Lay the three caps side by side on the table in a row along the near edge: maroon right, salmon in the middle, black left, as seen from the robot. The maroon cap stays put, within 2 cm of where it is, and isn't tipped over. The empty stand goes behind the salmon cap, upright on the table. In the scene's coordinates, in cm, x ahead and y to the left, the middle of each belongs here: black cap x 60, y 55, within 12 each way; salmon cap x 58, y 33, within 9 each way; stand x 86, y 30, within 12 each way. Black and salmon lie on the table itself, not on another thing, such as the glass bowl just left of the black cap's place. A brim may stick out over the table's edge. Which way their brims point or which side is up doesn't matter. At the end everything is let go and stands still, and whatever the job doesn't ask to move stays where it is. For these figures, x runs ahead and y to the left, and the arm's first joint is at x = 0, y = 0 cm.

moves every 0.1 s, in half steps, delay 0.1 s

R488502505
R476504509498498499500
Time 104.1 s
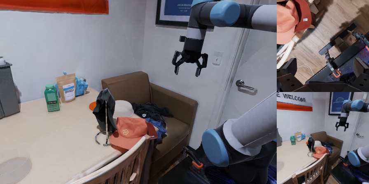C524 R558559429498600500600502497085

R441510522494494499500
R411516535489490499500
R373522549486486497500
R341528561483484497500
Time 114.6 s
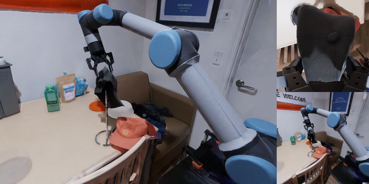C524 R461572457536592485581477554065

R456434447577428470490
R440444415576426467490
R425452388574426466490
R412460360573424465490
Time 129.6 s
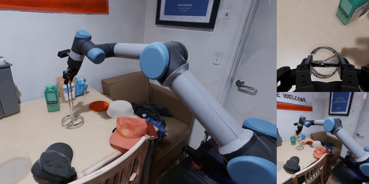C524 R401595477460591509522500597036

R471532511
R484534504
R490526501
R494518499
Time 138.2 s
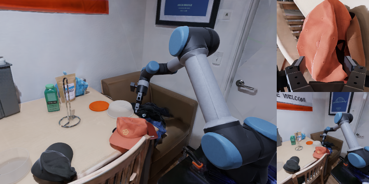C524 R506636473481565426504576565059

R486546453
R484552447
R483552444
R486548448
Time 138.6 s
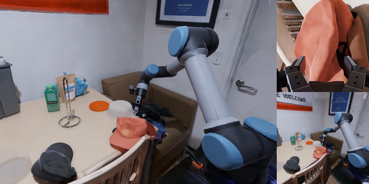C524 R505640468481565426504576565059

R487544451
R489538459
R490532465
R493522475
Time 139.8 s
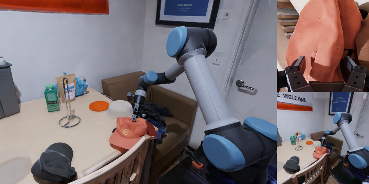C524 R502648460481565426504576565059

R500500500500500500460
hold
R500500500500500500460
R500500500500500500460
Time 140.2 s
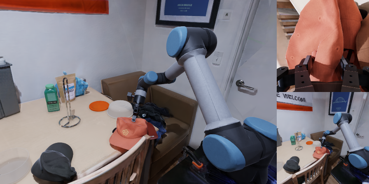C524 R502648460481565426504576565040

R500500500500500500461
R500500500500498500461
R500500500500500500462
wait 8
R500488500
R500478500
R500454500
R499432502
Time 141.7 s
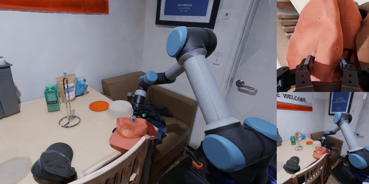C524 R502647459481564426504576565038

R499414502
R498404503
R498414503
R498428503
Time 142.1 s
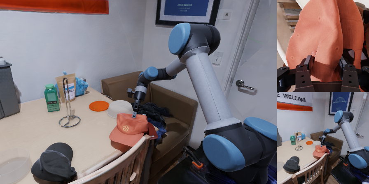C524 R503640459481564426505576565038

R498448503
R498466503
R498478503
R497484505
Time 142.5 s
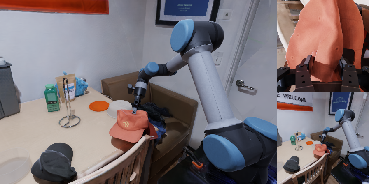C524 R503633459481564426505576564038

R497488505
R497488505
R498490503
R498492503
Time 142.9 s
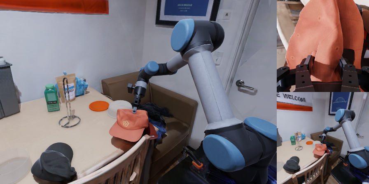C524 R502632459481564426505576565038

R499496502
hold
hold
hold
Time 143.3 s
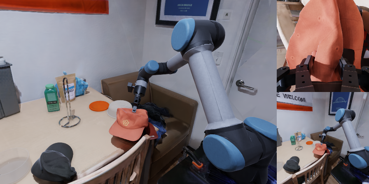C524 R502631460481565426504576565038

hold
R490502494498496499490
R477504487498492499490
R445504471498482499490
R416506454498472499490
R378508435497460501490
R348510420497452501490
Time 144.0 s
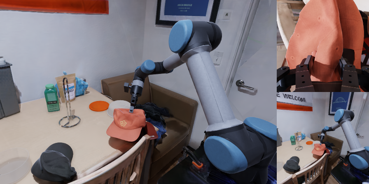C524 R496631457486565425500576565038

R328512409497446501490
R316514402497442501490
R316514402497442501490
R323514403497442501490
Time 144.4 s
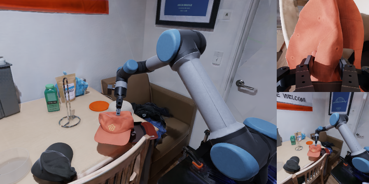C524 R476631448501564423486576563037

R348530416497450501490
R370544428498458499490
R409576446498470499490
R440602464498480499490
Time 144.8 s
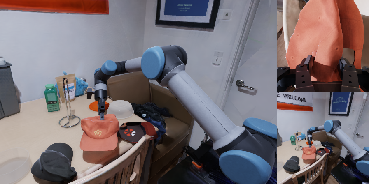C524 R457633438517564425473576559037

R467612477498488499490
R485614487498492499490
R494600494
R499586497
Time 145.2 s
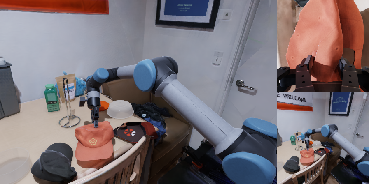C524 R451643434522564426469577557037

R501570498
R503558499
R503542499
R504532498
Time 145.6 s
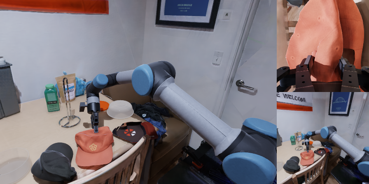C524 R451652434523563426469577556037

R504522498
R504516498
R504514498
R504514498
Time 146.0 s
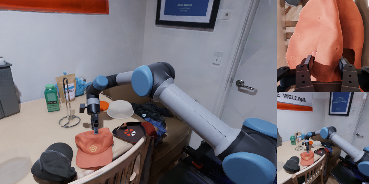C524 R450654434522564426468576556037

R504512498
R504510498
R503508499
R503506499
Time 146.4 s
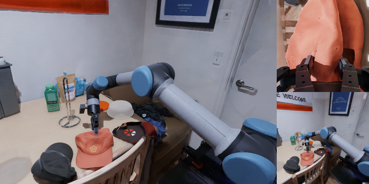C524 R451654434523563426469577556037

R503506499
R503506499
R503506499
R503506499
R503504499
R503504499
R503504499
R503504499
R503504499
R503504499498500499524
R503504499498500499524
R503504499498500499524
R503504499500500500524
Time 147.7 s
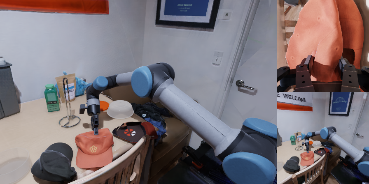C524 R451655434523563426469577556040

R503504499500500500519
R503502499500500500505
hold
hold
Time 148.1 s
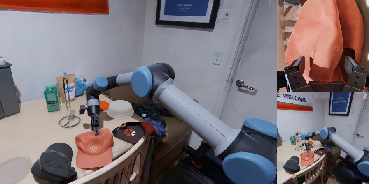C524 R451655434523563426469577556061

hold
hold
hold
R499496502
R499496502
R499496502
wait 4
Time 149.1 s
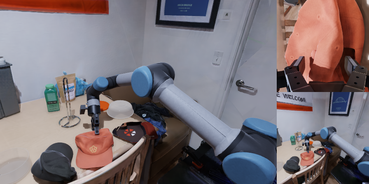C524 R451655434523563426469577556061

hold
R497494510
R495488518504500500500
R490472529508500502500
R488460537512500502500
R488432533524500507500
R491404527535500511500
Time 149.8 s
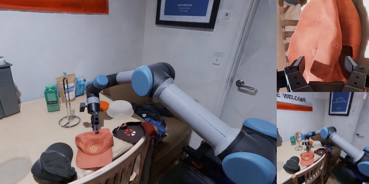C524 R450652437522565428468575558061

R494378519547500515500
R496362511555500517500
R496366507553500516500
R498376503549502514500
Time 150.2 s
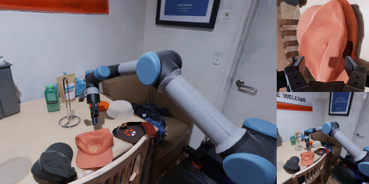C524 R449639440519578440464562570061

R497404501540502511500
R498428499530502508500
R499454497519500506500
R499474497511500504500
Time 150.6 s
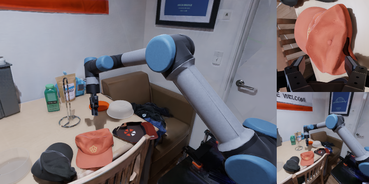C524 R449626441514588455462547580061

R499486497
R499494497
R499498497
R500500496
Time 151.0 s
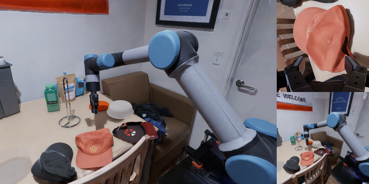C524 R449624441512590458461543581061

R500502496
hold
hold
hold
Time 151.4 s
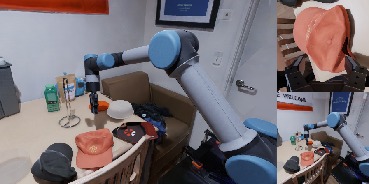C524 R449624440512590458461543581061

hold
hold
hold
hold
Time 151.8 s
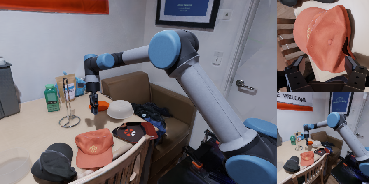C524 R449624440513590458461543581061

hold
hold
hold
hold
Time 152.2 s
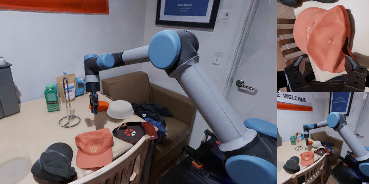C524 R449624440513590458461543581061

hold
hold
hold
hold
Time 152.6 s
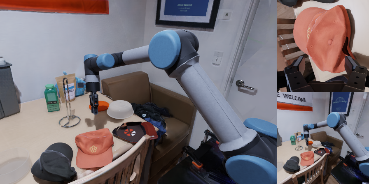C524 R449624440513590458461543581061

done
